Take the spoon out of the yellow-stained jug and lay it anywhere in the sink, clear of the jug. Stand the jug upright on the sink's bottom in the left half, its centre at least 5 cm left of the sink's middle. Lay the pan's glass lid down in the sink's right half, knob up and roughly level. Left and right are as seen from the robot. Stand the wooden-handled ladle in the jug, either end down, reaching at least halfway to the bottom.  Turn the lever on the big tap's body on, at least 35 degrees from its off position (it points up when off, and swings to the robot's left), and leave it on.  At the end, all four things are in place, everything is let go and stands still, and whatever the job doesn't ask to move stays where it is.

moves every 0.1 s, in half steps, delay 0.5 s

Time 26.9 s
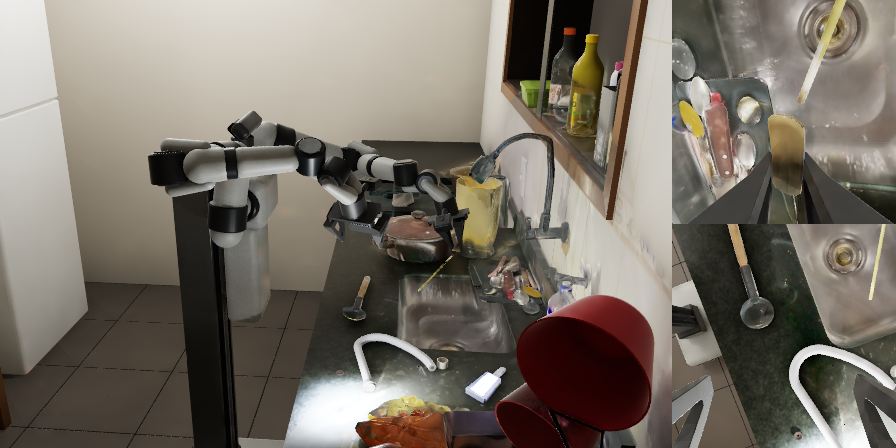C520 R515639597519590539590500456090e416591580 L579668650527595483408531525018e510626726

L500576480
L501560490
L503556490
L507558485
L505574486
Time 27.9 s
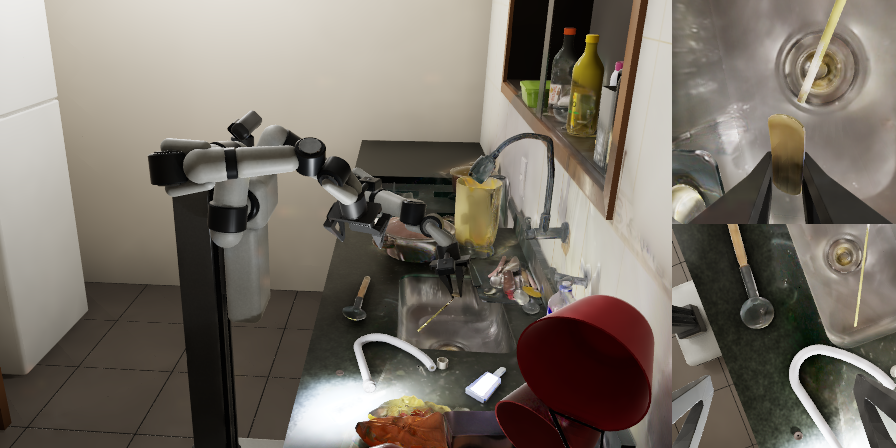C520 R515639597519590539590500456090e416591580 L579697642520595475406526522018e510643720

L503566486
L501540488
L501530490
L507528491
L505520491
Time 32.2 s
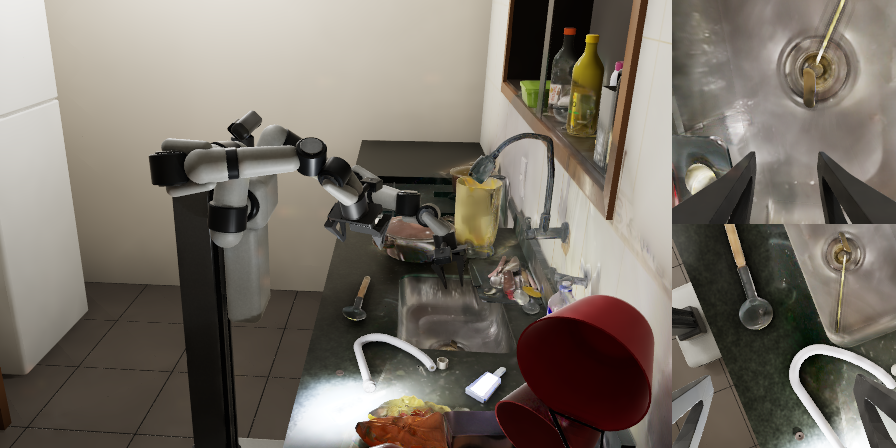C520 R516640599519590539589501454090e417591579 L577687643520595474406526521039e510641723

R525510548 L511464529498492500500
R524508546 L509468529496492500500
R533510551502500498500 L512462541494488501500
R538514567 L519454556494482501500
R527512548 L514468541496488502500
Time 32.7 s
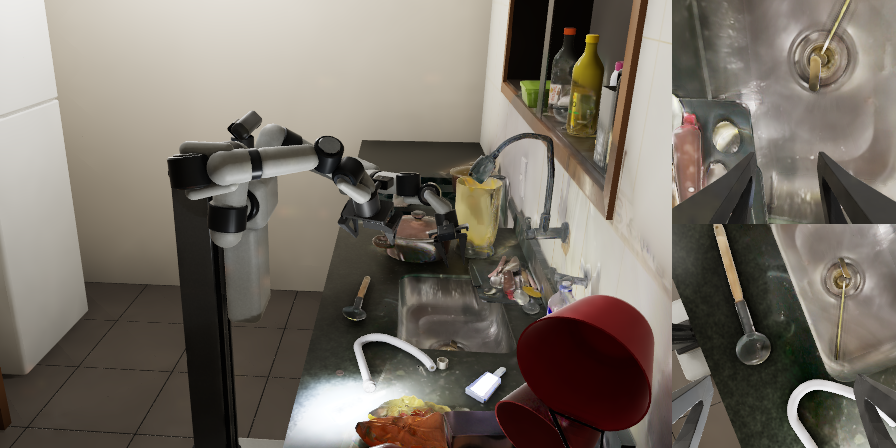C520 R524642612519590540589501455090e428591576 L579674650522594473404526514039e510636727

R526506546502498498494 L511468535496488502506
R531506553502498496494 L512462543494486503506e492470521
R536512565 L519452554494482501500e490464525
R525510550 L520462542496486496500
R525508548504498500500 L520466542496486498500
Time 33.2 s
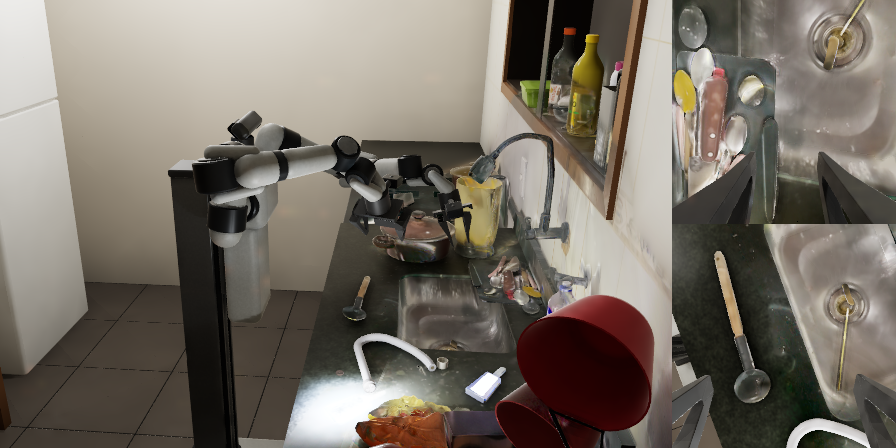C520 R530645625519589541590501457090e441593575 L583664660525593472404527502039e509632733

R529506556 L521464548494484501500
R532510567 L523454558494482501500
R519508552502496498500 L516462541496488500500
R521506550 L512468539494488503500e491468509
R525506556504498498500 L514464545492484503500e489464511
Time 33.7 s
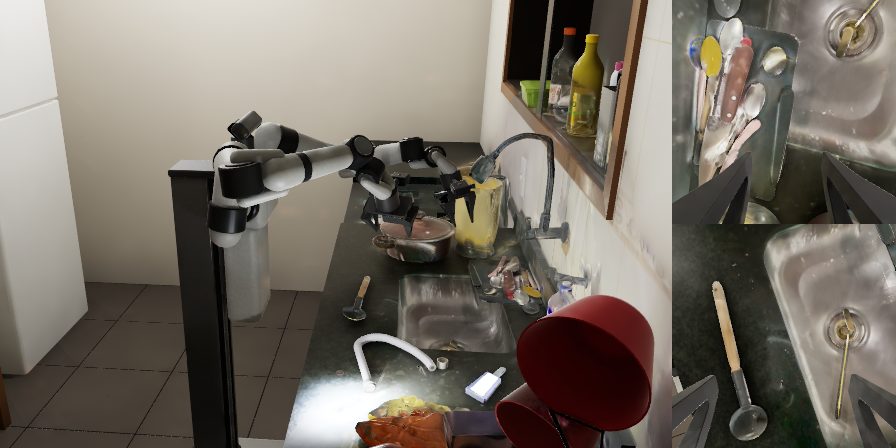C520 R536648637519588543591500458083e453596576 L586654670527592471404525490044e507626737

R527506572 L526452562496480498500
R517506553 L518464543496486498500
R517504553 L516468543496488500505
R520504560 L513470549494486503505
R523504574504498498500 L518460563492482501500
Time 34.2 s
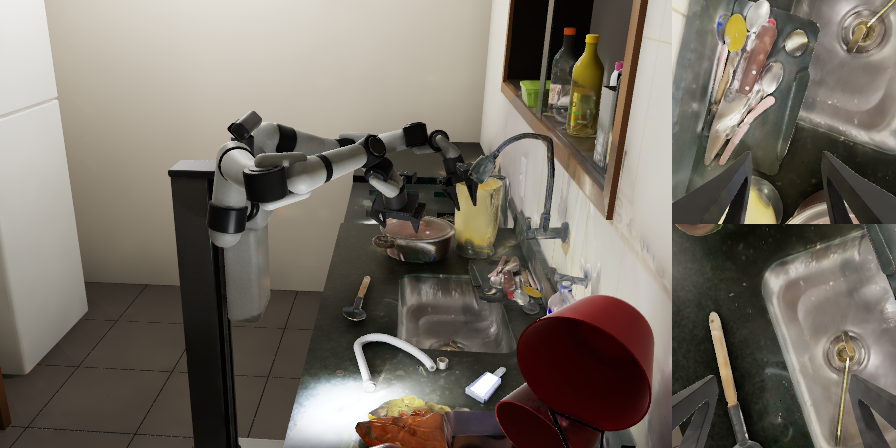C520 R542649649520588544591500459083e465599580 L590645680529591470405522477044e506621740

R513502555 L512470543494486501500
R513504551 L510478543494488503500e488472505
R517504559502500498500 L511478553494486503500e486470505
R519502577 L519468573496482498500
R509500555 L513474549498488496500
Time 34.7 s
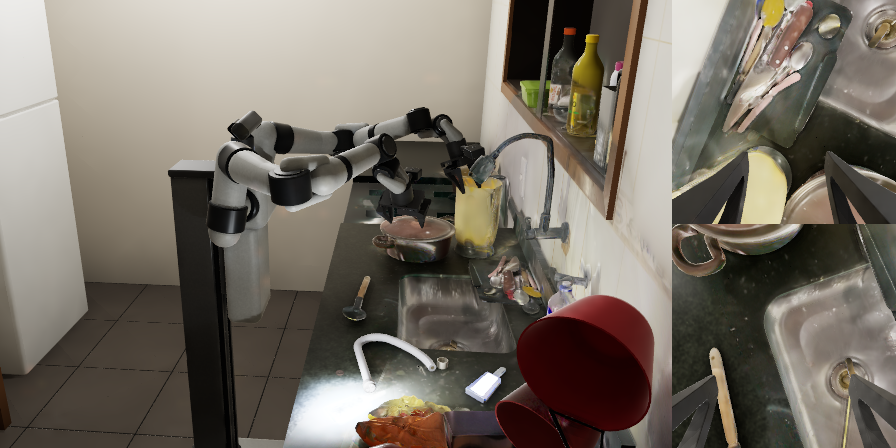C520 R547651663520587545591500459083e477602586 L595636693533590471409522464048e504615741

R511500553504498500500 L510482547496488498500
R514500561 L511484557494486501500
R515502575504498500500 L513480575492482501500
R505500558 L509484553496488500500
R507500556 L509486551498490498500e490478499
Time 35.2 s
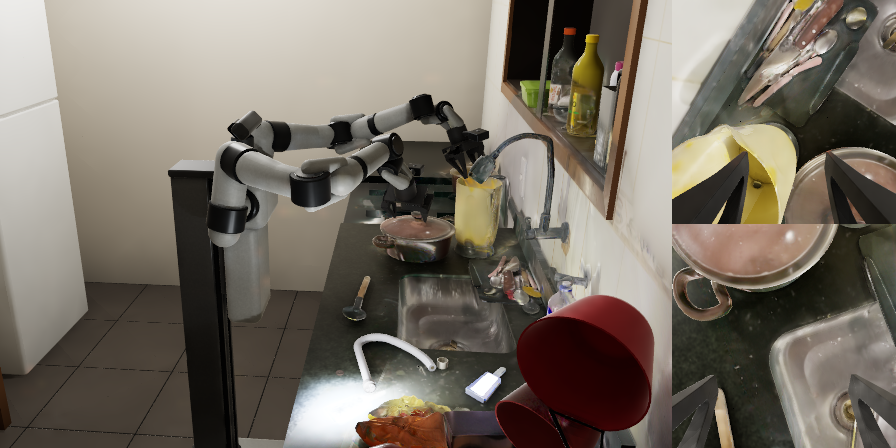C520 R551652677520586546592500461083e487605595 L598630706536589471415518451048e501609743

R512500561502500498500 L509484559496488498500e490476497
R513500575 L513478573496482498500
R505498560504496498500 L511484555496486498500
R507498558 L506490520
R514498565 L501498494
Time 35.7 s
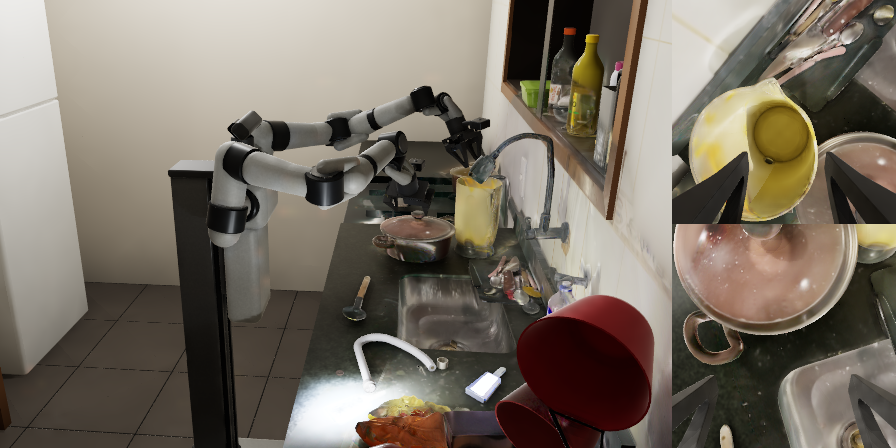C520 R553653690519586548592501462083e494607605 L600626720538588471421514440048e500607744

R515498575504498498500 L501500492
R505496558 L501500494
R506494546 L501500494e497488492
R510494541 L501500494e495486492
R508494541 L502496498
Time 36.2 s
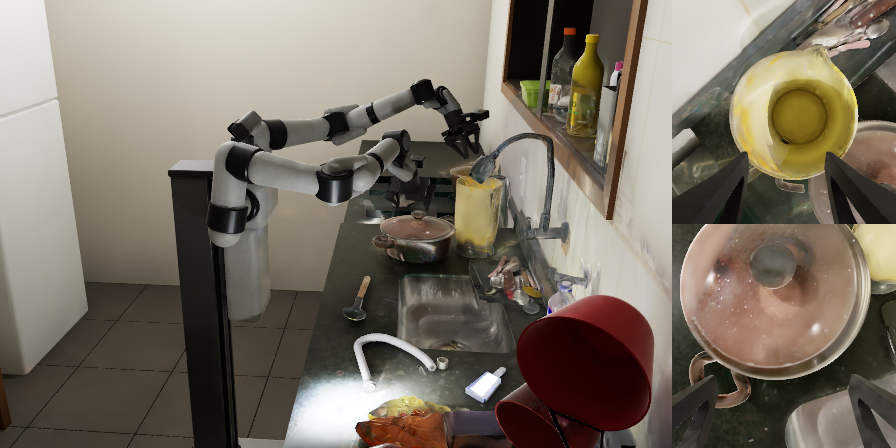C520 R556654704519585549593501462083e499609616 L601624733541587472428512431048e498603744

R502494540
R503494532 L502504500
R502494526504498498500
R502492522
R504494518
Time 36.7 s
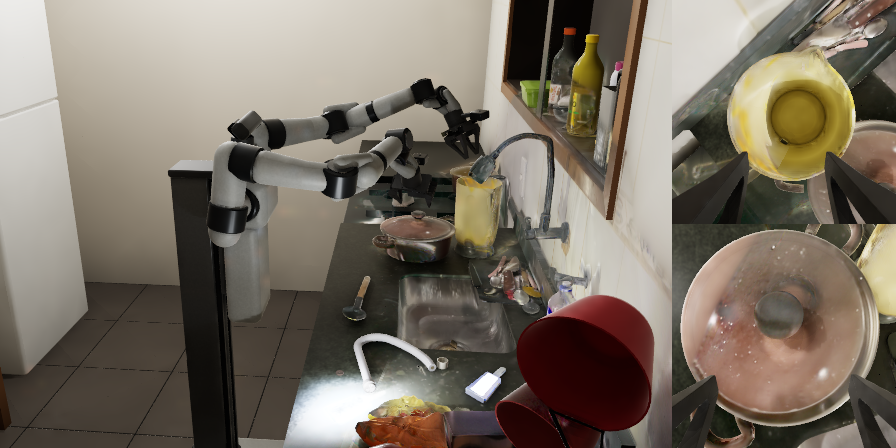C520 R558655716520585550593501462083e502610627 L601623732541587472428512432048e497602744

R503496516
R501494516
R502492518 Le497492492
R501492516 Le497490492
R501494512
